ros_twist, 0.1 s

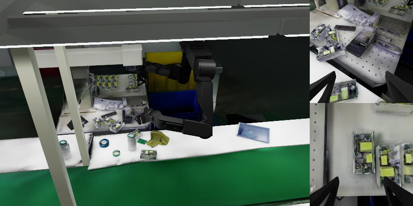R 386 -343 69, 48 -1 -88, -1 -100 0, 74. L 395 189 116, 47 -72 -51, -84 -54 -1, 85. Camera 455 1631 1210, -9 -82 -56, -99 10 0

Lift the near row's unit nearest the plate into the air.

right_twist: {linear: {x: 0.000, y: 0.000, z: 0.000}, angular: {x: 0.00, y: 0.00, z: 0.00}}
right_gripper: {position: 0.075}
left_twist: {linear: {x: -0.048, y: -0.041, z: 0.033}, angular: {x: 0.16, y: 0.06, z: -1.11}}
left_gripper: {position: 0.086}
